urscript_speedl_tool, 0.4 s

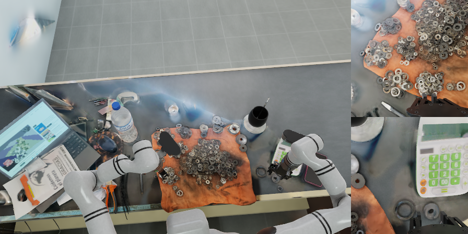R 401 1088 301, 0 100 -1, 90 -1 -43, 45. L -83 1040 308, 7 99 14, 60 7 -80, 15. Camera 1128, -2 88 47, 100 2 0

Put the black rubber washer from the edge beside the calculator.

speedl(in_tool([0.057, -0.131, -0.018, 0.00, 0.02, -0.23]), a=5) # right
rq_move(70) # right
speedl(in_tool([0.000, 0.000, 0.000, 0.00, 0.00, 0.00]), a=5) # left
rq_move(190) # left
